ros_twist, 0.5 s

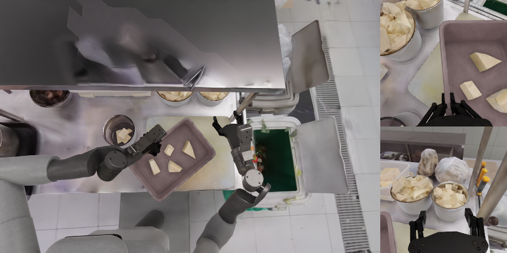R 468 -335 236, 94 24 -26, 25 -97 3, 72. L 389 -84 176, 43 -48 -76, -78 -62 -5, 4. Camera 225 -158 1054, 24 -5 -97, -1 -100 5

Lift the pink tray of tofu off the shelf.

right_twist: {linear: {x: -0.032, y: -0.004, z: 0.009}, angular: {x: -0.10, y: 0.07, z: 0.20}}
right_gripper: {position: 0.072}
left_twist: {linear: {x: 0.000, y: 0.001, z: 0.000}, angular: {x: 0.00, y: 0.00, z: 0.00}}
left_gripper: {position: 0.000}
